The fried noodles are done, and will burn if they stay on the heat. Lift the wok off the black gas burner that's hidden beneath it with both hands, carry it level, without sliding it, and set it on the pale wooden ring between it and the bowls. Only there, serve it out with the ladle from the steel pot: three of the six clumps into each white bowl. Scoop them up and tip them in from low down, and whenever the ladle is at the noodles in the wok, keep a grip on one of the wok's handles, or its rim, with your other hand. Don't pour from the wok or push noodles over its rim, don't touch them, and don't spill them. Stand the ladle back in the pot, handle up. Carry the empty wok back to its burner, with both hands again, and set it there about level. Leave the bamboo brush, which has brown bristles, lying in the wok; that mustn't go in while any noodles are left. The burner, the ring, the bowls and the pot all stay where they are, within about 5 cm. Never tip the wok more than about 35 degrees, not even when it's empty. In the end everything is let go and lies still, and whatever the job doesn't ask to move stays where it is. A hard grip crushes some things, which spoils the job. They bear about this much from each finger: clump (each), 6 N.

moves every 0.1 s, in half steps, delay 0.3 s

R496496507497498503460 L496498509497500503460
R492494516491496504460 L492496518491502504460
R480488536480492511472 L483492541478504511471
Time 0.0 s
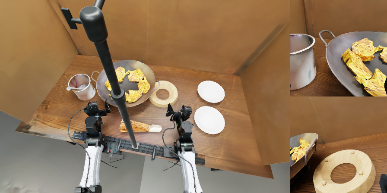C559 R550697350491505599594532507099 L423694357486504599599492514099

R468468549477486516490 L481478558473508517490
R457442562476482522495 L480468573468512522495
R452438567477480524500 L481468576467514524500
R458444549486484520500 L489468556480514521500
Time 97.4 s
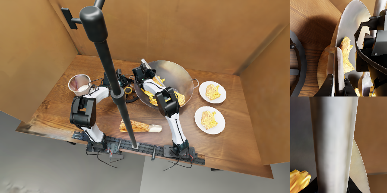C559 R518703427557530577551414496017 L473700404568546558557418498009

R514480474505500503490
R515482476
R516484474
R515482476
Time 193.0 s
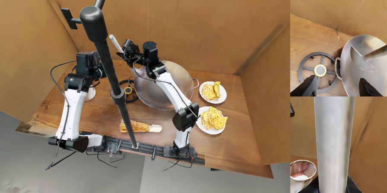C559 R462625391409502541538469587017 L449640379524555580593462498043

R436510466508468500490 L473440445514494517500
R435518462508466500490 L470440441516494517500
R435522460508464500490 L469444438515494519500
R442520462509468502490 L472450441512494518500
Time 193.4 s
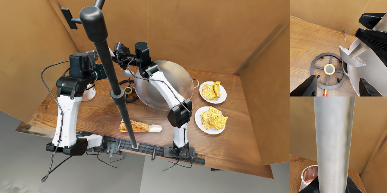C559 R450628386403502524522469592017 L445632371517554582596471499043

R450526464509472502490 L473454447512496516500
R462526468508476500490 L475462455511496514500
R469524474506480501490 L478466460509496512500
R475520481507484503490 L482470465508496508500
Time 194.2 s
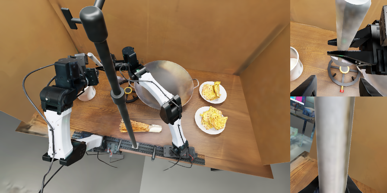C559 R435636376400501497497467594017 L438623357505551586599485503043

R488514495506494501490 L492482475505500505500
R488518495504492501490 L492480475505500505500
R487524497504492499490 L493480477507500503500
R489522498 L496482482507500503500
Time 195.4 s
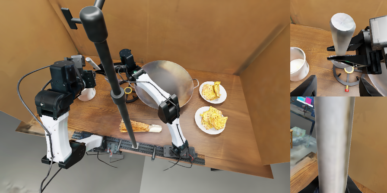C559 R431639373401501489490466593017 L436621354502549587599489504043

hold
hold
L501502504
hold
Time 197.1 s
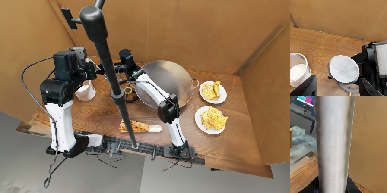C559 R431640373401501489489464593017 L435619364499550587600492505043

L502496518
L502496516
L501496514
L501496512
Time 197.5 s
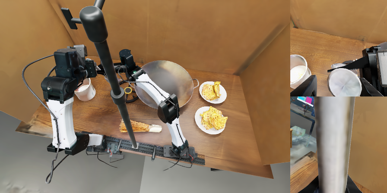C559 R431640373401501489489464593017 L435619366499550587600492505043

L500496510501500498460
L500496508501500498460
L496498507502498500477
L496498507502498500476
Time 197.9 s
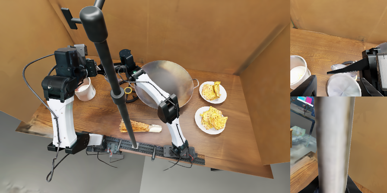C559 R431640373401501489489464593017 L435619367500550587600491504033

L497498507500498500476
L497498507
L497498507
L497498503
L495498503
L495498503
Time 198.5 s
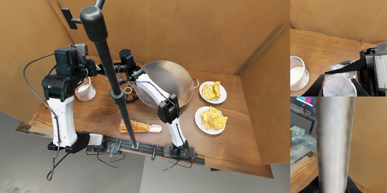C559 R431640373401501489490464593017 L436619367502550587600491503024

L497498503
R497500497 L496498501
R497500497 L496498501
R497500497 L496498501
R497500497 L496498501
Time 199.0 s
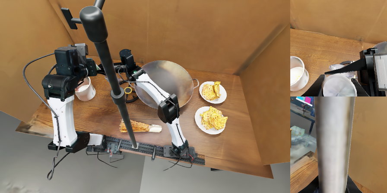C559 R431640374401501490490465593017 L436619368502550587600491503024

R497500497 L496498501
L496498501
L496500501
R499500496500500500532 L496500501
R499500496500500500532 L496500499
R500500498500500500523
R501500506 L506496492501506498490
R504500509 L514496490503508495490
R504500509 L514496490503510495490
R519500512 L514496490501508496490
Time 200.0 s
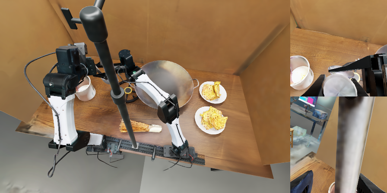C559 R431640372401501488488463592048 L433619369496550586599493508024

R534500513 L512496489501508496490
R560502510494504499500 L501498494501502498490
R586496515494506501500 L489498498500498498490
R591490511492506502500 L482500504
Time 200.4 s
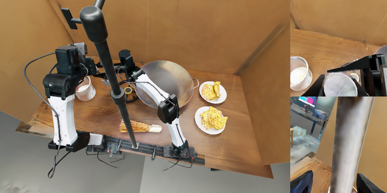C559 R431641372401501488488463592048 L434619369498549587599492507024

R592494507488508501500 L472502513500490500490
R589504504482510500500 L461502519500486500490
R592514507475512500500 L455504525498484500490
R570510508477510499500 L465506525498488500490
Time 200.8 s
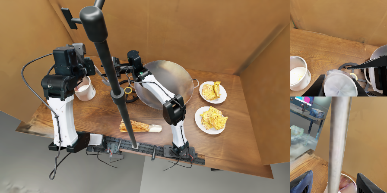C559 R442642374400500492492464593048 L433619368498549587599490507024

R570514510475512498500 L469508526499490502490
R576516509475514500500 L469504524499490502490
R589520512473516500500 L463506525496488501490
R572512510477512499500 L471510523496490501490
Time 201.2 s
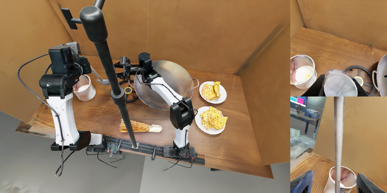C559 R455643375400500498498472596048 L426618370491549587598490516024

R570514508475512500500 L474508521497492503490
R576518507473514500500 L473504515499492502490
R589524510471518501500 L469502518499492502490
R572516510478514501500 L476504518499494502490
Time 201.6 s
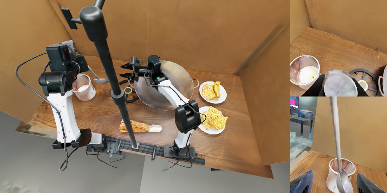C559 R466646377400500506506481598048 L421619372486549586597489522024

R569516506478512501500 L478504520499496502490
R576520507476514502500 L479502517500496502490
R589524510471516501500 L475502516498494500490
R569516506478512501500 L481506515
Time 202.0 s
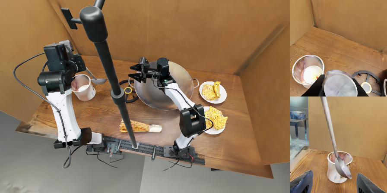C559 R478649379401501514514491599048 L417619373482549585596490526024

R567518505476512502500 L481506517498496500490
R573524503474512502500 L480504513499496502490
R588530508469516501500 L478504511499494502490
R569524504476512502500 L482504512
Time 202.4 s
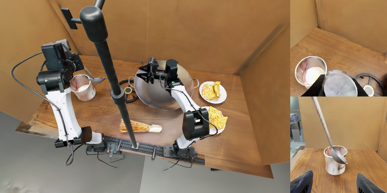C559 R490651381403502522522500597048 L414619374480549585595489529024

R566520503478512501500 L481506515498496500490
R572522501476512502500 L477506516499494502490
R587526504474516502500 L475506516499494502490
R566520503482512502500 L479508515
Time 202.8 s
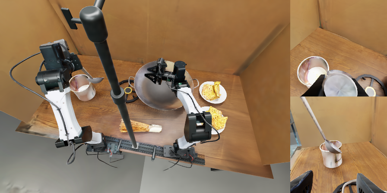C559 R502655383405505530531512594048 L412619374478549585594489531024

R566522501482510502500 L477510516496496501490
R572524499480512503500 L477512518496496501490
R585524504480514501500 L476512518496494501490
R566514501488510501500 L481510517
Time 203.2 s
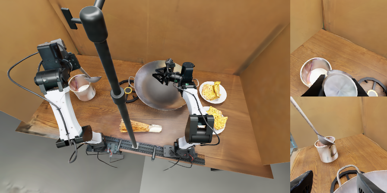C559 R514658384408509538539523589048 L409618374475547584593489534024

R564506503494508499500 L479510515496496501490
R572504508492510500500 L477510516496494501490
R586504515491514498500 L473510515496494501490
R568502517498510499500 L478508513
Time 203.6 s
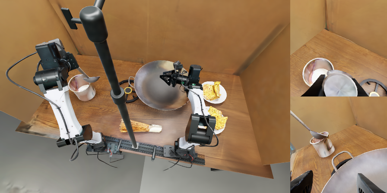C559 R526664385411514544546537581048 L406619374473548584592489537024

R568506517498508499500 L477506514498496500490
R574510515492510500500 L477504514498496500490
R589512520491512498500 L475504514498494500490
R570506518497510497500 L480504513
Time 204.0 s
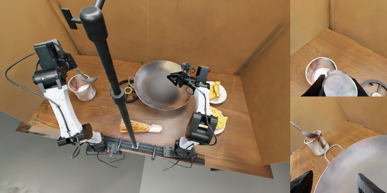C559 R537666385415519549552544573048 L403619374470549582591489540023

R570506518501508496500 L480500511
R576508517495510497500 L478498509500496502490
R591514522491514496500 L474498510501494504490
R574514519497512495500 L480500511
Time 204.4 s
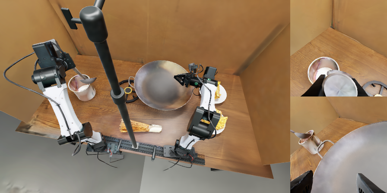C559 R549669386419524553557552563048 L400620375469550581590488542023

R574516519496512493500 L478502511499496502490
R580518516491514496500 L476506510496494501490
R595522521486516495500 L472506511496494501490
R578522517489512496500 L478504509
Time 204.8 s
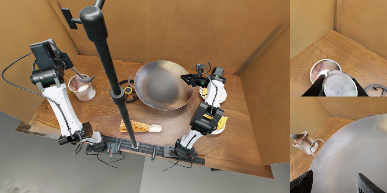C559 R560672388423529557561557555048 L398619375466548581589488544023

R578524517488512495500 L477502506499496502490
R582526516486514495500 L479500505500496502490
R596530516485516495500 L477500506500494502490
R577528513487514497500 L481502507
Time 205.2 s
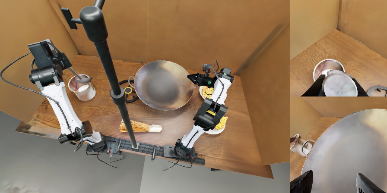C559 R572674390427534559565561545048 L395620375464549579588489547023

R571540512487512497500 L479504507
R568550511485512497500 L475506506498494500490
R579562512484514500500 L471506507498494500490
R562550508486512501500 L478506509
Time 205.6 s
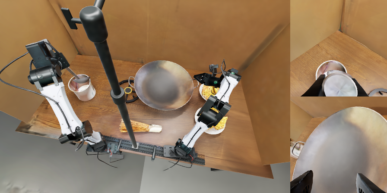C559 R583678391432540562569563535048 L392620375462548579586488549023

R550552505488510501500 L478508511
R540546505490508500500 L480506513498498500490
R540550505490508502500 L480506511
R540554505490508502500 L482506510496498501490
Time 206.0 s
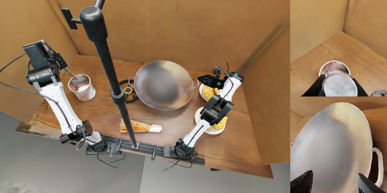C559 R592686393436545563571565527048 L389620374459548578585488552023

R538548503491508504500 L482506512
R529540501491508504500 L486502511
R527536502491508504500 L488500509499498502490
R523534501491506506500 L489498507
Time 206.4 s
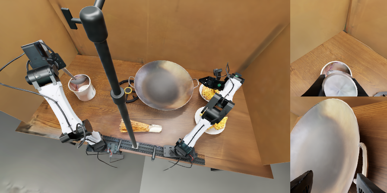C559 R596691393438547562573564523048 L387620374458548577584488553023

R522538499492506508500 L489498505
R525538500491506506500 L487498505
R525536500493506506500 L487498505
R522532499493506506500 L489498507500498502490
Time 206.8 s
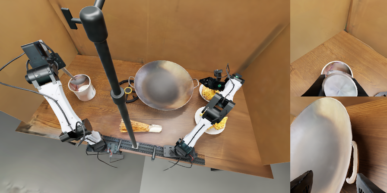C559 R598694394439549563574564521048 L387621374458549576584488553023

R520528499493506506500 L492498508
R516524498493506506500 L492498508
R514522499493504506500 L492500508
R514522497494504508500 L492500508
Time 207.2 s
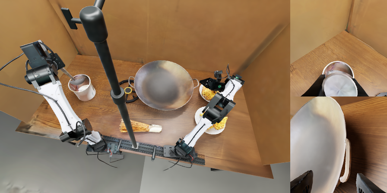C559 R599696394440549563574565520048 L386621374457549576583489554023

R514522497496504507500 L494500508
R512516499497504505500 L495500505
R506506499 L496498501
L498496499
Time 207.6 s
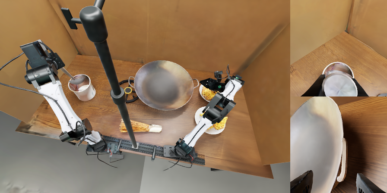C559 R600698394440550563574565518048 L386621374457549576583489554023

L500496498
L500496498
hold
hold
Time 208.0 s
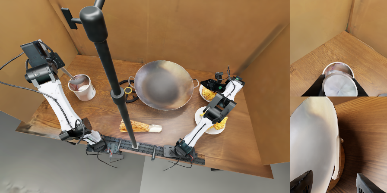C559 R602699393440550563573567516048 L385621375457549576583489554023

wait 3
L500498498502500501490
L497500497507500503490
L497502495509500502490
L502524489506500501490
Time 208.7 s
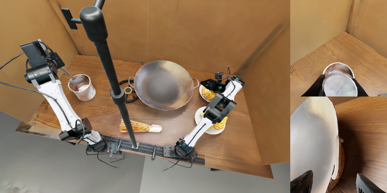C559 R602699393440550563573567516048 L385621375457548576583489554023

L507536486506502501490
L511556487
L513572487
L512584489
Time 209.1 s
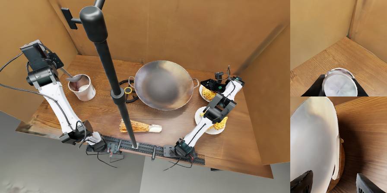C559 R602699394440550563572567516048 L383621376454543578583488555023

L510590491
L510590491
L512588489
L511582487
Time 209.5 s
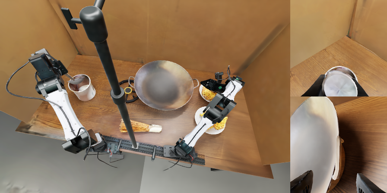C559 R602699394440550563572567516048 L383632375454541579583488554023

L511574487
L512560489
L512550489
L510542489
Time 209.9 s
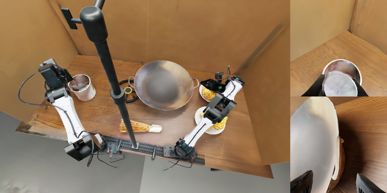C559 R602699394440550563572567516048 L383645374454542579583488554023

L510536489
L510532491502502500490
L510528491
L511524493
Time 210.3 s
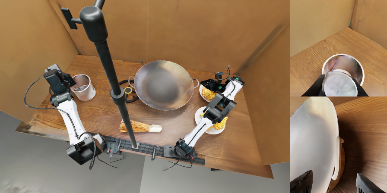C559 R602699394440550563572567517048 L384653373455542579583488554023

L508522492
L509524494
L508526492
L509520494
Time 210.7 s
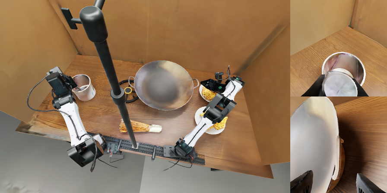C559 R602699394440550563572567517048 L384656372454541579583488554023

L509518494
L507516496
L507516496
L507516496
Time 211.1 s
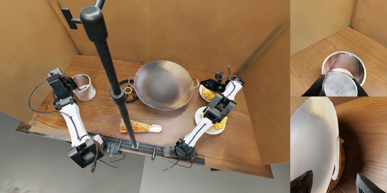C559 R602699394440550563572567517048 L384657372454540579583488554023

L507516496
L507516496
L506514499
L504512501
L502512501
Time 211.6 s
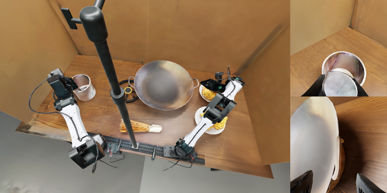C559 R602699394440550563572567517048 L384658372454540580583488554023

L502512501
L502512501
L502510501
L502510501
L502510501
L502510501
L502510501
L502510501
L502508501
L500508502
L500508502
L500508502
L500508502
L500508502
L500506502
L500506502
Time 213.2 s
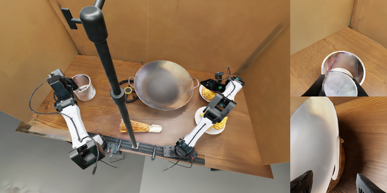C559 R602699394440550563572567516048 L385658371455539580583487554023

L500506500
L500506500
L500504500
L500504500
L500504500
hold
L500502500500500498527
L500502500500500500527
L500498500502500500521
L493470497508496506500
L493462496510496508500
L493462496510496508500
L497454488508496508500
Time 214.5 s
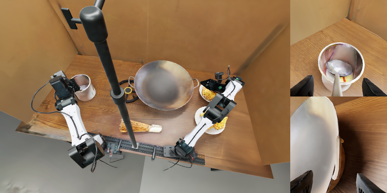C559 R602699394440550563572567516048 L386664372459546579584486552049

L502450481506496507500
L511432469505496503500
L517420457
L525406459505500503500
